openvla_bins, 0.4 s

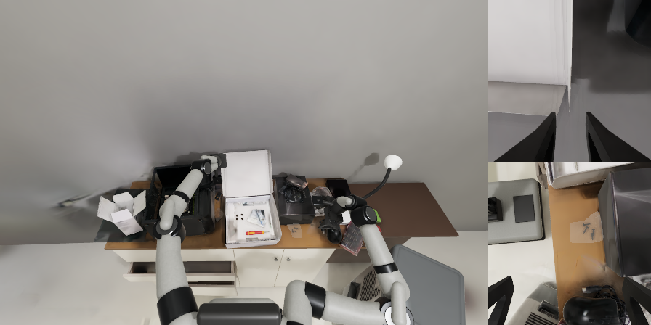R 325 234 962, -43 57 70, 10 -75 66, 89. L -128 -19 1144, 7 -16 98, -99 8 8, 24. Camera 1127, -3 -66 -75

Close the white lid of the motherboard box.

128 128 128 128 128 128 255 127 128 150 128 128 128 62
